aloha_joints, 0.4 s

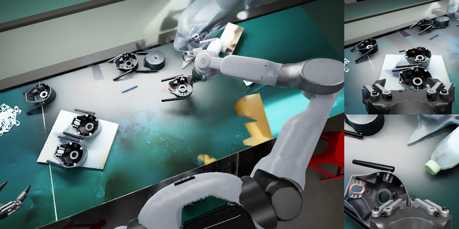R joints -135 -43 88 94 154 -34 48, 550 -237 107, 25 0 -97, -3 -100 0, 5. L joints 126 -40 -111 -94 -38 24 74, 300 577 258, 71 -37 -60, -48 -88 -2, 90. Camera 133 27 978, 31 -11 -95, -34 -94 0
[2.191, -0.691, -1.941, -1.642, -0.656, 0.414, 1.285, 1.00, -2.356, -0.753, 1.543, 1.649, 2.696, -0.602, 0.844, 0.06]

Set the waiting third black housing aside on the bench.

[2.191, -0.691, -1.941, -1.642, -0.656, 0.414, 1.285, 1.00, -2.448, -0.861, 1.493, 1.499, 2.617, -0.565, 0.703, 0.00]
